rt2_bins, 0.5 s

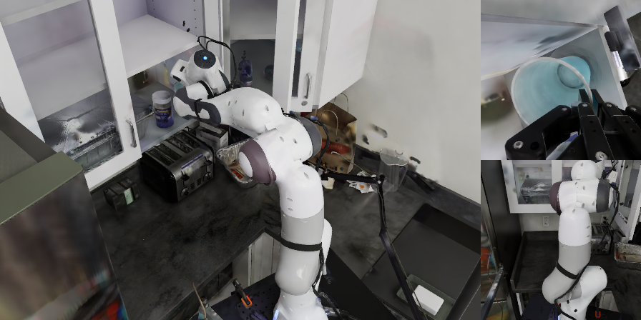R 738 -30 573, 60 -11 -79, -78 13 -61, 9. Camera -559 563 1519, 63 -40 -66, -53 -85 0

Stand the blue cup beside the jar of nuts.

0 128 128 128 128 129 128 183
